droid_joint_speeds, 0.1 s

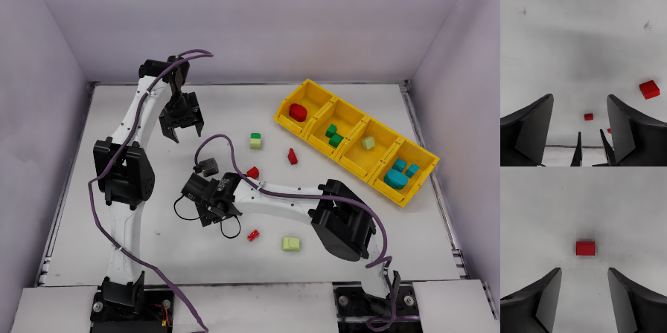R joints 64 121 94 -42 18 40, 230 97 54, 43 16 -89, 35 -93 0, 50. L joints -13 131 131 -79 1 -29, 440 186 134, 18 -5 -98, 27 -96 10, 60. Camera -149 25 952, 51 -2 -86, -2 -100 1

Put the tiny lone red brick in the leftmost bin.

[-0.05, 0.14, 0.02, 0.17, 0.07, -0.06, 0.47, 0.00, 0.00, 0.00, 0.00, 0.00, 0.00, 0.37]
